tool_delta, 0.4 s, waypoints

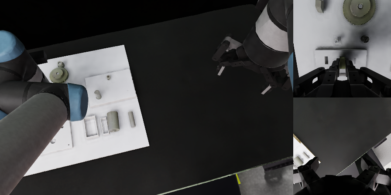R 198 453 245, -1 100 1, 89 2 -45, 85. L -300 719 306, 1 100 -2, 97 0 25, 11. Camera 760, 0 91 41, 100 0 0

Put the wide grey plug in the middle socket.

L497501502500503500489
